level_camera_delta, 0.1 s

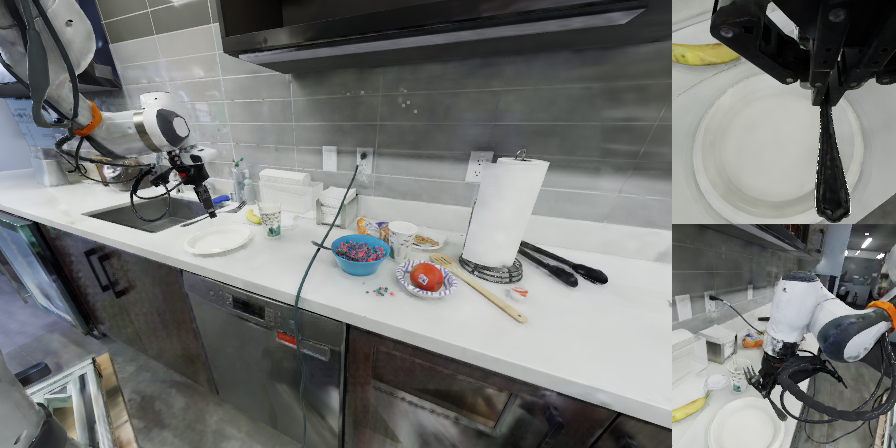R -407 270 698, 14 98 13, 59 2 -81, 10. Camera 402, 0 40 92, 100 -1 0

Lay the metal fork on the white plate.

R468520535490507511491
